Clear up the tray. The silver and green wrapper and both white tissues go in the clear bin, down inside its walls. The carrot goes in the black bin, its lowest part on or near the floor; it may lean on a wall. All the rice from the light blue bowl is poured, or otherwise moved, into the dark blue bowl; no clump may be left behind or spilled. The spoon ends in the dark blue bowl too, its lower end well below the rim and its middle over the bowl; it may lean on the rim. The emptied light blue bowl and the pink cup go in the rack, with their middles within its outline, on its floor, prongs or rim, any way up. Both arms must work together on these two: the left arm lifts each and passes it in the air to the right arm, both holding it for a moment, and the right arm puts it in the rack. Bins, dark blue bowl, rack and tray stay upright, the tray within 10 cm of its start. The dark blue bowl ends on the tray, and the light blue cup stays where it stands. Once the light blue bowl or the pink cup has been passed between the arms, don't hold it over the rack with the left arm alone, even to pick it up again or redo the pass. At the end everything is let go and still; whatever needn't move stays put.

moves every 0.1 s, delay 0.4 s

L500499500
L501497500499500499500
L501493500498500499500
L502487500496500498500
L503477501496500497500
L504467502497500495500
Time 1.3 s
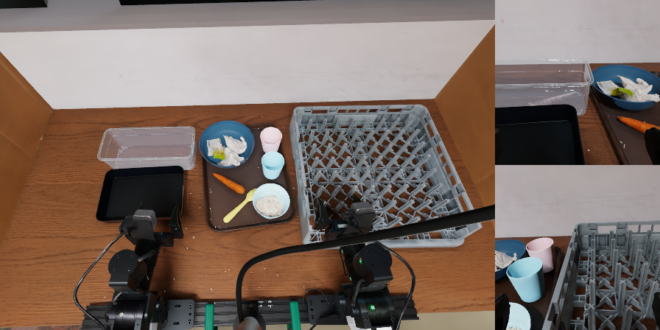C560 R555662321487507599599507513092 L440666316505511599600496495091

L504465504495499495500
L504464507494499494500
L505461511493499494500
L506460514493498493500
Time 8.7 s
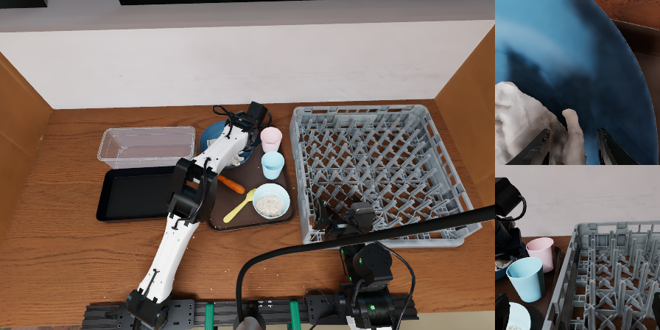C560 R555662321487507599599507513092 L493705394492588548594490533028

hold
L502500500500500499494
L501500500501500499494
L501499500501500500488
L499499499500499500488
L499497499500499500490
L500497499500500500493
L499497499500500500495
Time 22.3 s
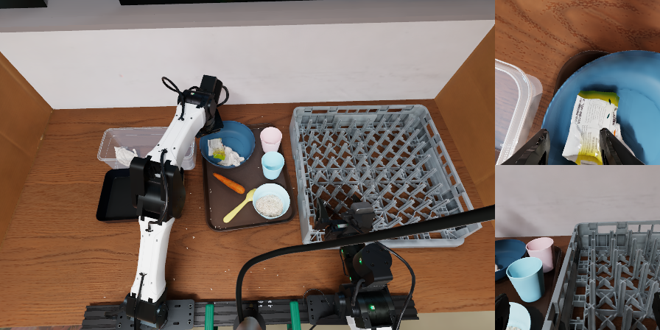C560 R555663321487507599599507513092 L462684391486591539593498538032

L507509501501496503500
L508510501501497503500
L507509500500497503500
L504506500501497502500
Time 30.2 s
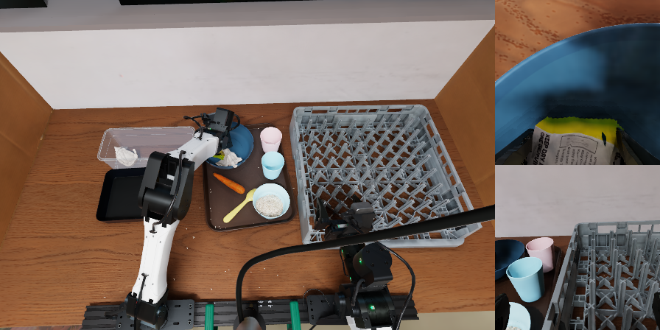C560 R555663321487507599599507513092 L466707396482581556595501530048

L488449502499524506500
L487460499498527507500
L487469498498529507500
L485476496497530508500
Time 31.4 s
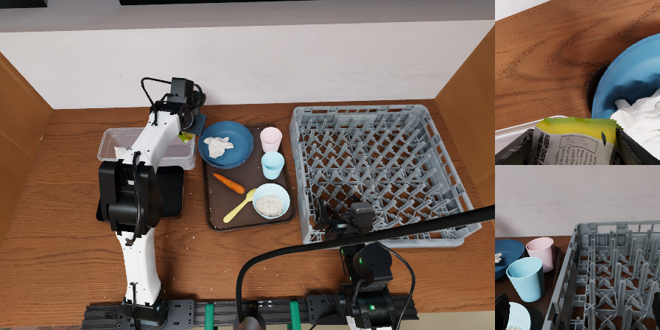C560 R555663321487507599599507513092 L451679394501584554595515475047

L480499496500533506500
L479506495499532506500
L479513496499532507500
L478522495497532507500
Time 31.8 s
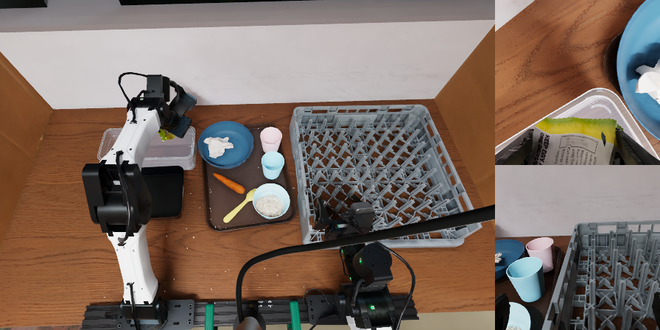C560 R555663321487507599599507513092 L441677391509586550584520449047

L478526494497532507504
L477525496498532506500
L478522496498532506500
L477524496498532506500
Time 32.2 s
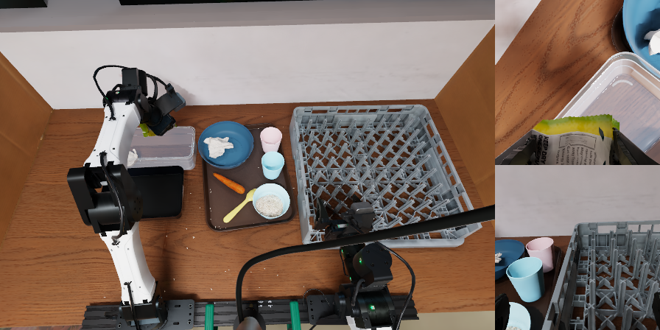C560 R555663321487507599599507513092 L432672390515587547565527429043

L476528496499532506500
L481541496497528505500
L487549496496523503500
L495546496495517500500
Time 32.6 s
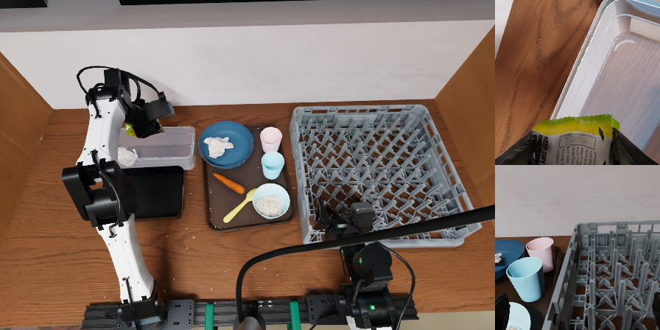C560 R555663321487507599599507513092 L422675388520590539540529413043

L500543496494512498500
L502538497495507497500
L503537496495504496500
L504536496494502496500
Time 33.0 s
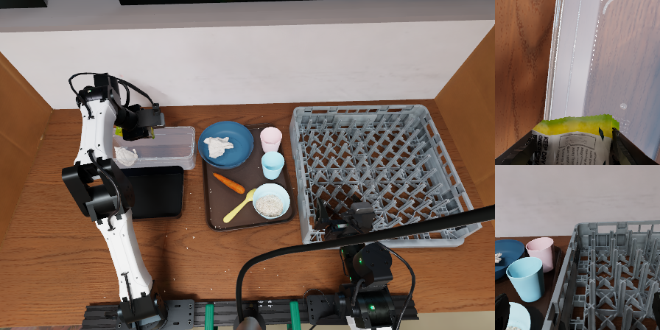C560 R555663321487507599599507513092 L415682387521592533516530406042

L505539492492502495500
L504540492492501495500
L504538492493501496500
L505537492493501496500
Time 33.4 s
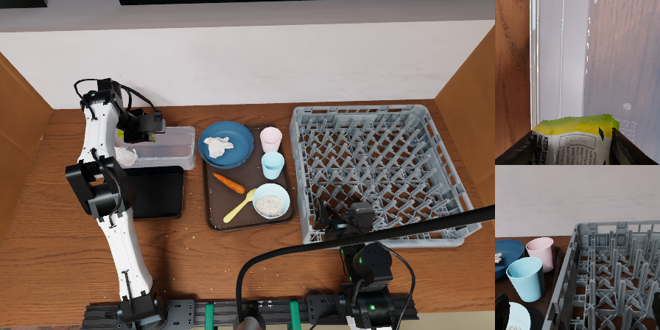C560 R555663321487507599599507513092 L414687388522592532510530405042

L505537491492501495500
L505536491493501495500
L505535491493501496500
L505531491493501496500
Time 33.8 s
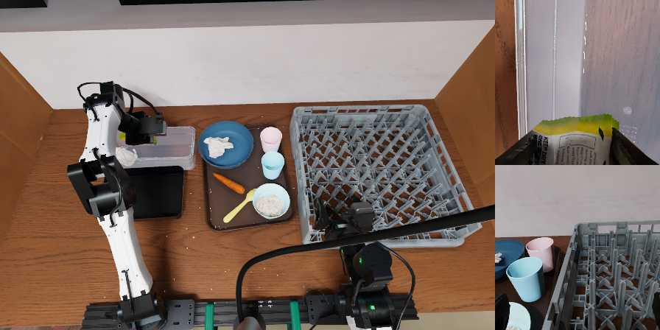C560 R555663321487507599599507513092 L414690388522593531509529405042

L505528491493501496500
L505528492493501496500
L505527492494501496500
L504526492494501496500
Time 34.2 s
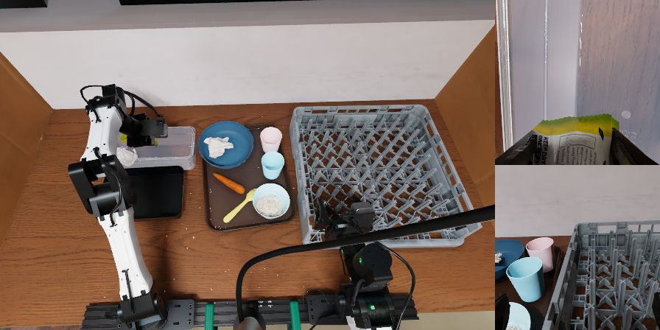C560 R555663321487507599599507513092 L414693388522593530509528405042

L504521492495501496500
L503514495497501497500
L502507497
L500502499
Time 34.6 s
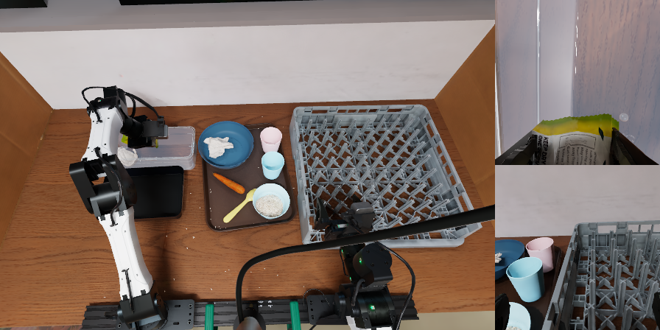C560 R555663321487507599599507513092 L414696387523593528510526404042

hold
hold
hold
hold
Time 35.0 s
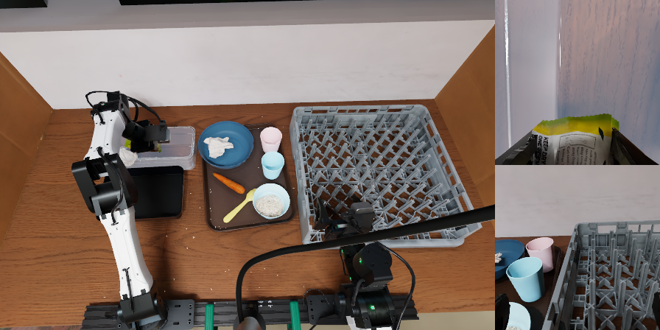C560 R555663321487507599599507513092 L415700386526593524509523403042

hold
L500500500500500500518
L500499500500500500518
L500499500500500500510
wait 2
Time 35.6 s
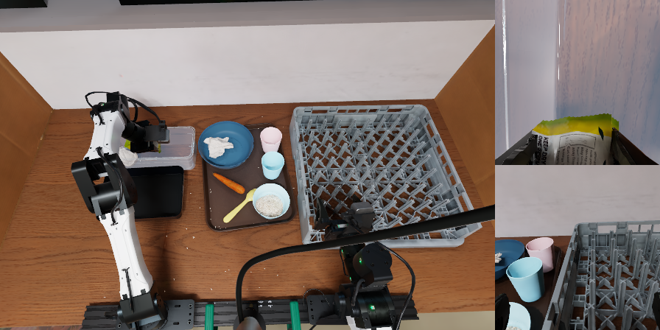C560 R555663321487507599599507513092 L415700386527593524509523403045

hold
L500485500
L500470500502500501500
L499457504505498500500
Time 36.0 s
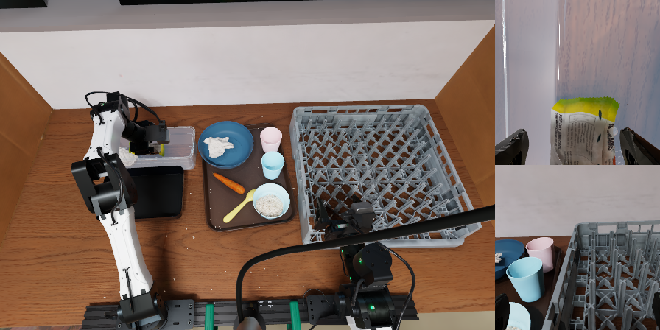C560 R555663321487507599599507513092 L415700386527593524509523403059

L499450506507496500500
L498445507507488498500
L499443508508481496500
L501445507508476495500
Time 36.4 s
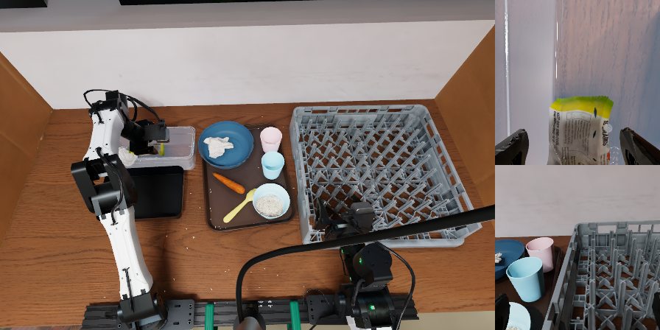C560 R555663321487507599599507513092 L415698385527594523510521403059

L504452504507474493500
L508464501504472492500
L511472500502472491500
L515474500501471491500
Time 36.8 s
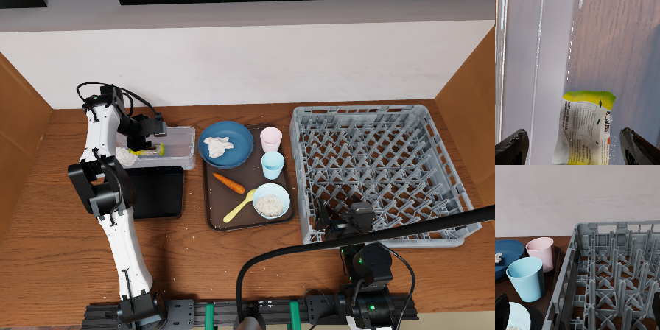C560 R555663321487507599599507513092 L415690385527592527519523405059

L519473501502472491500
L524472502502472492500
L525473502502471493500
L527475502502471493500
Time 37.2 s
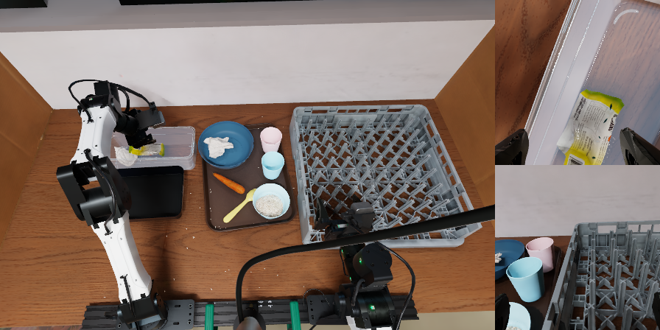C560 R555663321487507599599507513092 L415684386524589538545525414059

L528477501502470493500
L527478501502470493500
L525478502503469493500
L522479502503469493500
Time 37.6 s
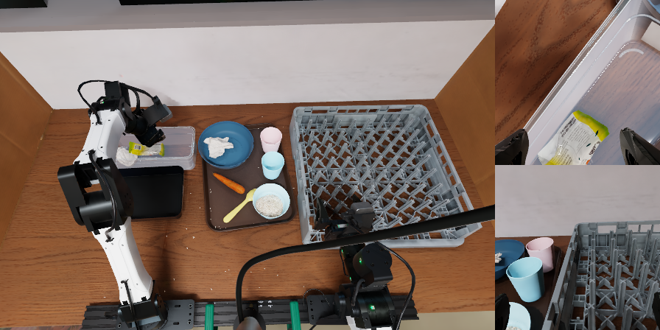C560 R555663321487507599599507513092 L423682388521587545566521428059

L519479501503468493500
L517479502504468493500
L516478502504468494500
L516477502504468494500
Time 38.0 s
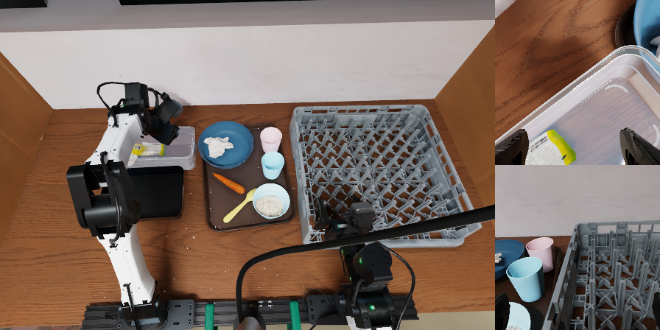C560 R555663321487507599599507513092 L433682389516585549584515447059

L515477503505468494500
L515476504506468494500
L515477504507468494500
L517477505507468494500
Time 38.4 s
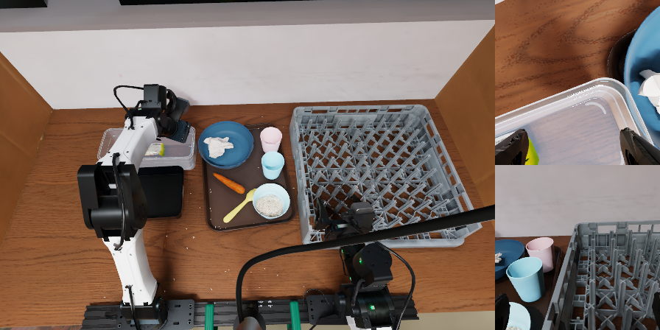C560 R555663321487507599599507513092 L441682389508585552595508471059

L518478506507468494500
L517479508507468494500
L515483509507468494500
L513492508506468494500
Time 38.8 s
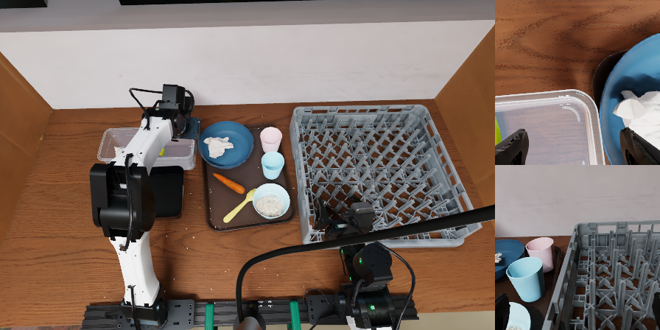C560 R555663321487507599599507513092 L448682390500585553600502497059

L512496506505468494500
L511496506505468494500
L509494507506468494500
L507494508507468494500
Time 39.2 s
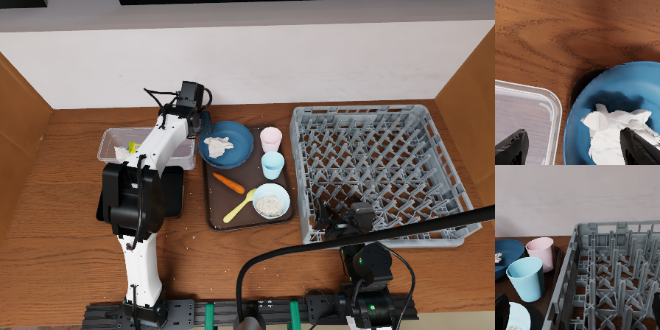C560 R555663321487507599599507513092 L456679391492584554597495523059

L506495507508468495500
L505497506508468495500
L505499506508469495500
L503499506508469495500
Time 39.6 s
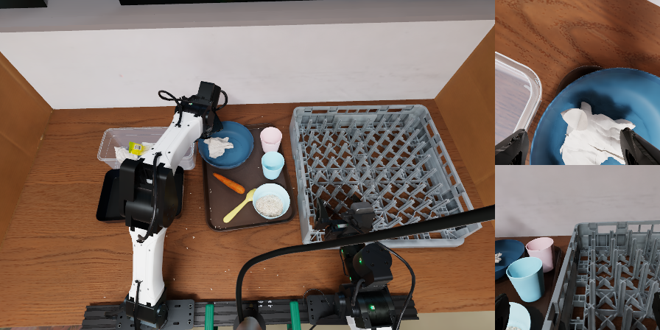C560 R555663321487507599599507513092 L460682391483585549587489549059

L501499506508471496500
L500496506508477497500
L499495505508481498500
L499495504507484499500
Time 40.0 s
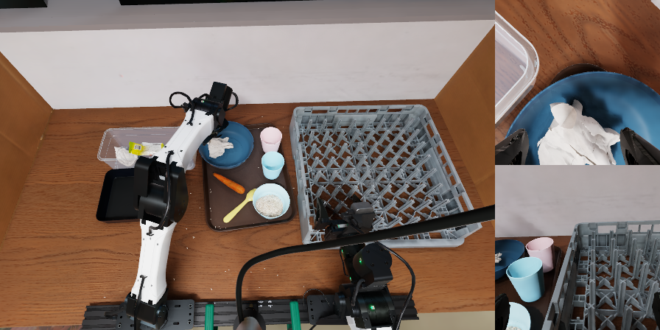C560 R555663321487507599599507513092 L463685391475586544569484570059

L499497504506484500500
L500499503505485500500
L500498504506487501500
L500494504506491502500
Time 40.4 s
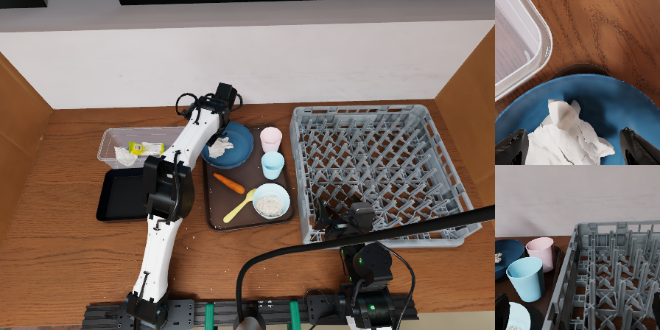C560 R555663321487507599599507513092 L463688392471587541552479583059

L500490503506494503500
L500489503505496503500
L500489502504497503500
L500489503504498504500
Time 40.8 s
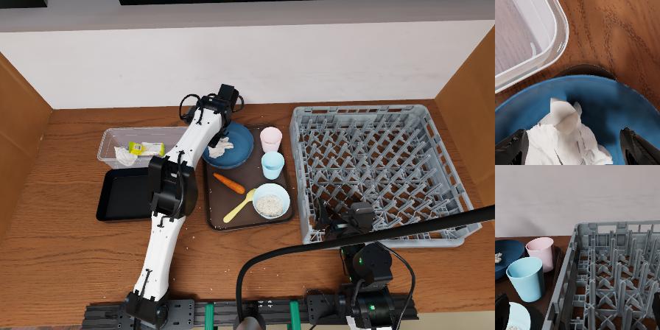C560 R555663321487507599599507513092 L463691392469587537541477588059

L500491503503499503500
L499495502502499502500
hold
hold
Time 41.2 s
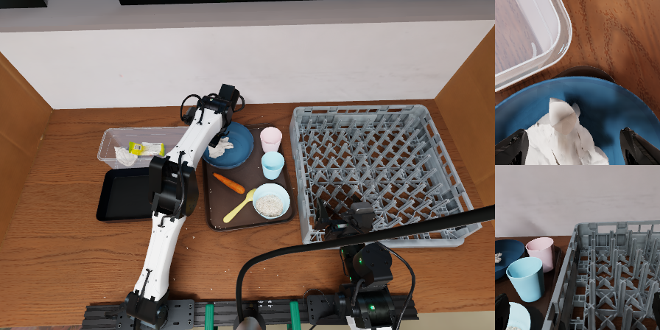C560 R555663321487507599599507513092 L463690392467586538539475589059

hold
hold
hold
hold
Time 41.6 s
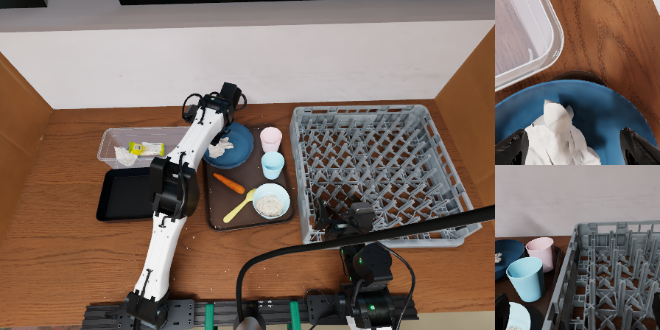C560 R555663321487507599599507513092 L463688393465585540538474589059

hold
L498514502501499500500
L496525504
L493534502500498500500
L493525498
L493523497
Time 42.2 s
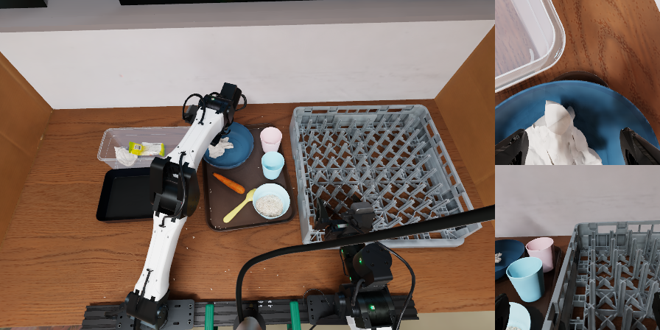C560 R555663321487507599599507513092 L463688393465584541538473589059

L492522499499498500500
L491523499
L490523498498497501500
L491521498498497501500
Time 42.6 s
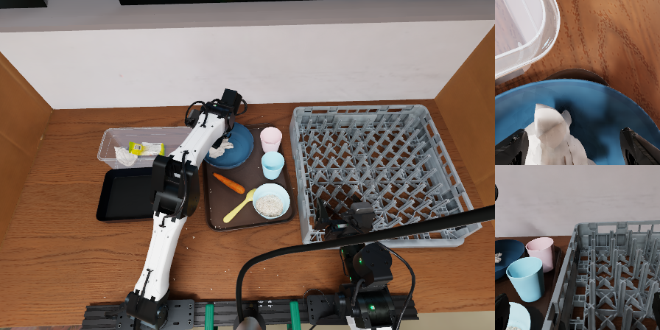C560 R555663321487507599599507513092 L464695395465584542538471588059

L492519498
L492517498
L491517498
L491518498499498500500
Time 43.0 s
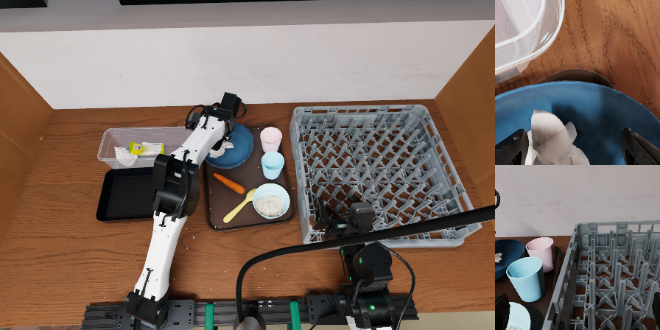C560 R555663321487507599599507513092 L463699396465584543537470588059

L491516497
L491513496
L493510496
L493509497
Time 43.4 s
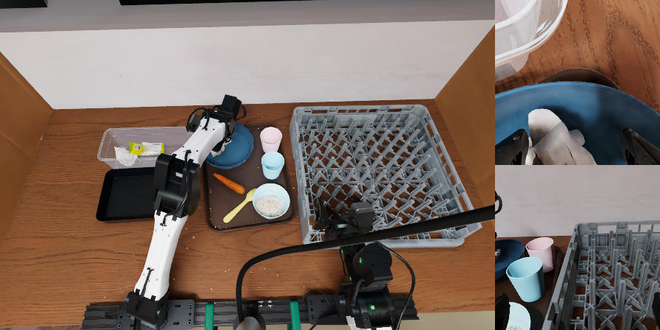C560 R555663321487507599599507513092 L463702396465583543536470588059

L494509497
L494509497
L494507497
L497505498
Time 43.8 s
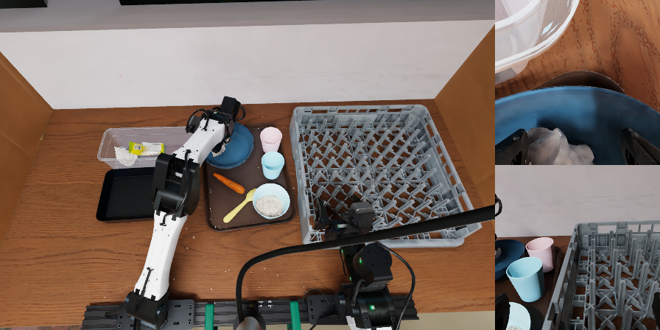C560 R555663321487507599599507513092 L462703396465583543535470588059

hold
hold
hold
hold
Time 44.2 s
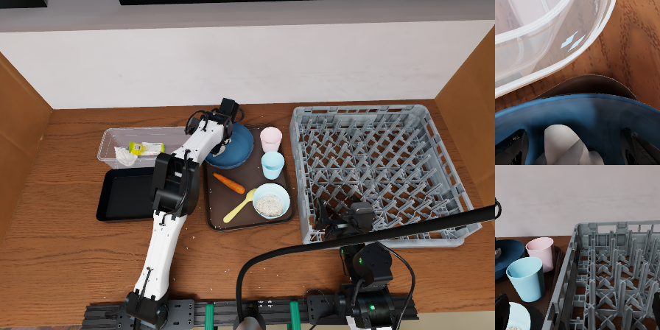C560 R555663321487507599599507513092 L461705395464584541535471589059

L501500500500500500494
L501500500500500500494
L500500500500500500488
L500500500500500500488
